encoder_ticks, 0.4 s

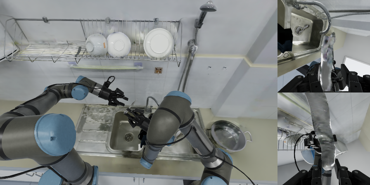R joints -30 -136 -129 101 93 122, 388 59 422, 45 86 23, -38 42 -83, 31. L joints -81 -95 -113 -87 33 13, 466 84 424, -7 -87 -48, 22 -49 85, 51. Camera -104 -39 1162, 67 4 -75, 5 -100 0
1709,495,576,3195,3108,3440,31,1124,965,762,1059,2419,2199,51

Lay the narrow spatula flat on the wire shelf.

1709,495,576,3195,3108,3440,1,1091,915,723,1183,2361,2141,50
